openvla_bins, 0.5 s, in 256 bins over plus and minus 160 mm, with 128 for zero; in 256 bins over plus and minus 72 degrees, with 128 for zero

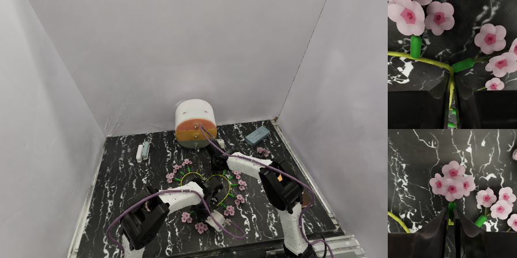R 118 202 989, -2 14 99, 100 -6 3, 9. L 27 382 850, 13 75 65, -68 55 -49, 5. Camera 892, -3 -70 -72

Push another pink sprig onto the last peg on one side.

128 129 128 128 128 128 0 128 128 128 128 128 128 0
